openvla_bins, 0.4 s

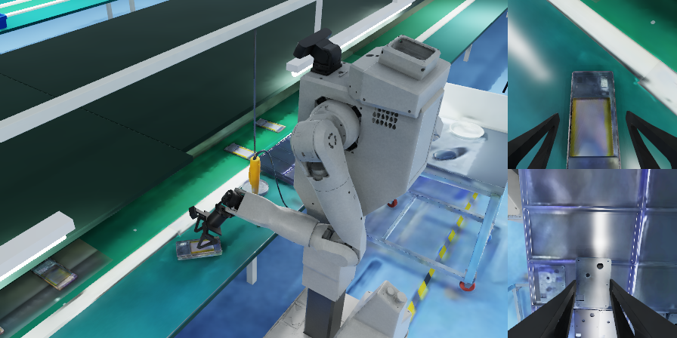R 308 -66 2300, -18 91 37, -80 -36 49, 44. L -207 259 1836, -64 69 33, -18 -55 81, 89. Camera 1316, 0 -83 -56

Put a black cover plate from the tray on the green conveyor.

87 128 118 127 124 127 110 128 128 128 128 128 128 255
